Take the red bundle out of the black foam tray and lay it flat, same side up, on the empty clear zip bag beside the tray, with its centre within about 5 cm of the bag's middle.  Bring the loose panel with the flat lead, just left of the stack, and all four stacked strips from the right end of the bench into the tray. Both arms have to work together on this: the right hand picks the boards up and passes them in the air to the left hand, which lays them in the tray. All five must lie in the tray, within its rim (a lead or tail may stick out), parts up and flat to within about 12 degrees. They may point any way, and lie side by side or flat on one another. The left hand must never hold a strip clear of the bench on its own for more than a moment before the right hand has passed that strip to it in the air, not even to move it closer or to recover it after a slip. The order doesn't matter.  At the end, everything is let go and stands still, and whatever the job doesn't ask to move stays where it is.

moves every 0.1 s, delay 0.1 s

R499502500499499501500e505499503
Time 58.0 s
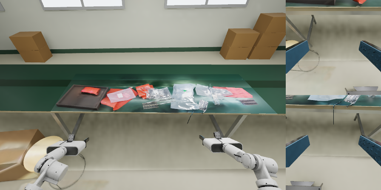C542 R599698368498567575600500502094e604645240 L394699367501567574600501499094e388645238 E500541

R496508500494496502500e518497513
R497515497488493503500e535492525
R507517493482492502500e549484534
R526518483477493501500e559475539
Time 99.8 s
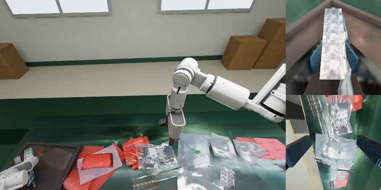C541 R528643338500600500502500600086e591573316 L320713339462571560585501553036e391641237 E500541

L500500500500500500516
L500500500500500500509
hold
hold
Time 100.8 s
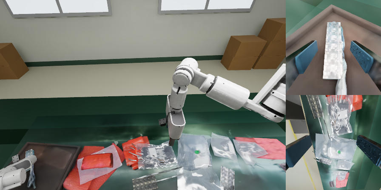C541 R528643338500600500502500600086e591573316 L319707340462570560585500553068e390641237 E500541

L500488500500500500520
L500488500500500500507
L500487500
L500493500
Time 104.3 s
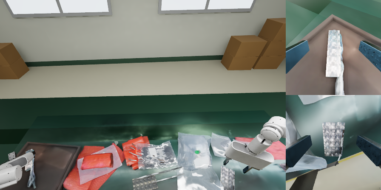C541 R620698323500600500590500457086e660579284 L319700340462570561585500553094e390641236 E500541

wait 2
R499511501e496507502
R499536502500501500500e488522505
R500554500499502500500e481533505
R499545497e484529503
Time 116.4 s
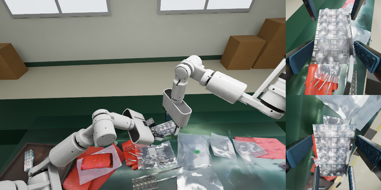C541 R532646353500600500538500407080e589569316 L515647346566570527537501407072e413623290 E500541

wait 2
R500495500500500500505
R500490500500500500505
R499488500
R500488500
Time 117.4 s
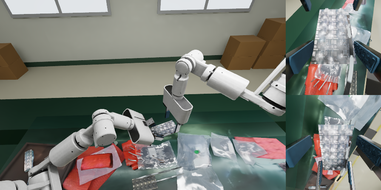C541 R533641354500600501538501407085e589567317 L515647346566570527537501407072e413623290 E500541

L498501503499498498490e499503497
L491504512497492495490e497510488
L479510523495484491490e494518477
L463520533493477488490e491526464
L442533539492471488490e490530453
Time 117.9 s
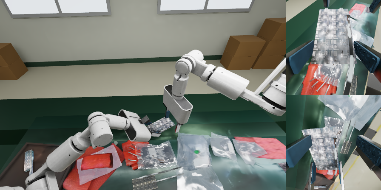C541 R533641354500600501538501407085e589567317 L509649353568565535551492415072e411628283 E500541

L419547537491466489490e489530442
L394561528492462491490e487528432
L371572513493460496490e487523425
L353577491493460501490e488515422
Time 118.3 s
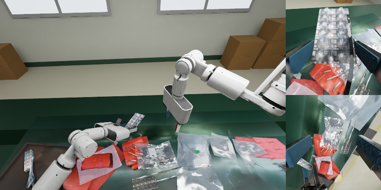C541 R533641354500600501538500407085e589567317 L471670368552561560584474453072e406639259 E500541

L344574467494462506490e489507421
L409542473497479505490e494502454
L412534463497482507490e495498457
L379537444497477511490e494493443
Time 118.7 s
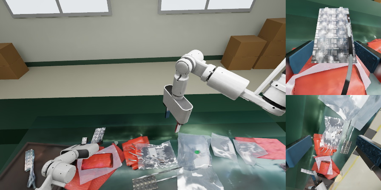C541 R533641354500600501538500407085e589567317 L419694359518567572597477497071e402643231 E500541

L370536427496477515490e493489438
L396518433497483514490e494487449
L425508446497489511490e496489463
L456503467498494507490e498493479
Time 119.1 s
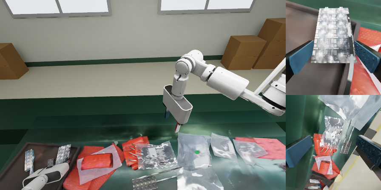C541 R532641354500600501538500407085e588567317 L373705332485570569597496525071e400639211 E500541

L484501488500498503490e500497492
L497500498
hold
hold
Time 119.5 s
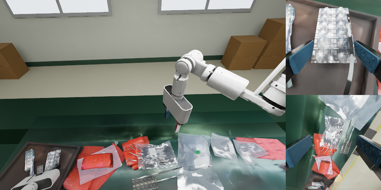C541 R532641354500600501538500407085e589567317 L365706327479570568596500529071e399637206 E500541

hold
L501505500
L501510500
L500512500
L500512500
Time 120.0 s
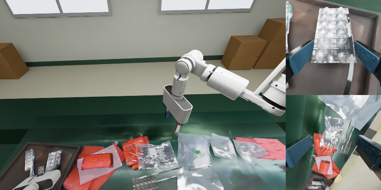C541 R532641354500600501538500407085e589567317 L365708327479570569596501528071e400638207 E500541

L500511500500499500490
L500511501
L500506501e492500501
L500501500500500500516e490500498
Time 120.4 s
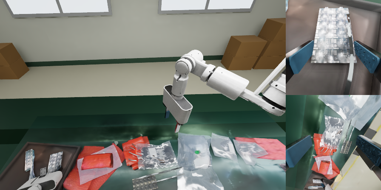C541 R532641354500600501538500407085e589567317 L365713327479570568595500530071e401638208 E500541

L500500500499501500516
L500500500500500500509
hold
hold
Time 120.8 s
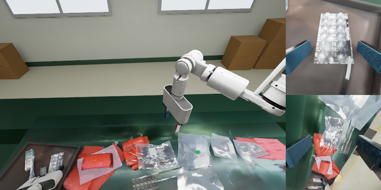C541 R532641354500600501538500407085e589567317 L365713328479570568595500530086e399638208 E500541

hold
L500495500
L500489500
L500487500500500500508
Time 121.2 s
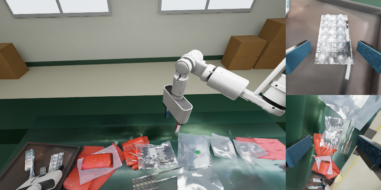C541 R532641354500600501538500407085e589567317 L365711327479569569595500530086e399638208 E500541

L500488499500500500508
L500488499
L500487500
L500487500e490499497
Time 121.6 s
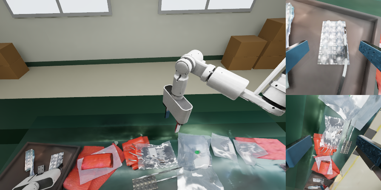C541 R532641354500600501538500407085e589567317 L365706327479569569595500530094e398638206 E500541

L500487500e489498497
L499493499
hold
hold
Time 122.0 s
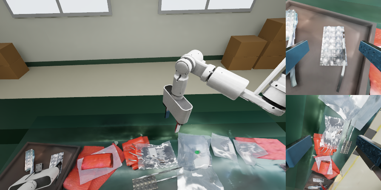C541 R532641354500600501538500407085e589567317 L365701328479569569595500530094e395637205 E500541

hold
hold
hold
hold
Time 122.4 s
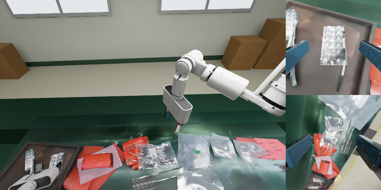C541 R532641354500600501538500407085e589567317 L365701327479569569595500530094e395637205 E500541

hold
hold
hold
hold
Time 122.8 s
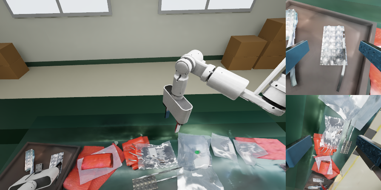C541 R532641354500600501538500407085e589567317 L365701327479569569595500530094e395637205 E500541

hold
hold
hold
hold
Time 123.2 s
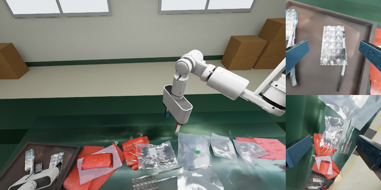C541 R532641354500600501538500407085e589567317 L365701327479569569595500530094e395637205 E500541

done
